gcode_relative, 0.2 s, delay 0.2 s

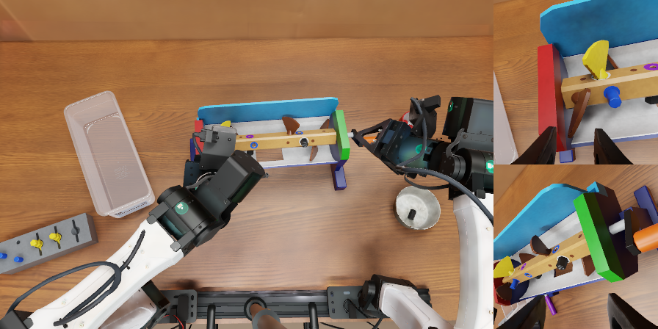R 295 -204 284, 52 48 -71, -23 -72 -66, 45. L 279 100 245, 73 7 -68, -8 -98 -18, 26. Camera 29 40 917, 33 -1 -94, -2 -100 1

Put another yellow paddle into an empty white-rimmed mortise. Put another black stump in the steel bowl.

T1 G91 G1 X-3.3 Y22.1 Z-5.0 A-12.2 B-5.2 C8.1 S40.5
T2 G91 G1 X-5.3 Y41.8 Z19.6 A-0.8 B0.8 C2.3 S26.1
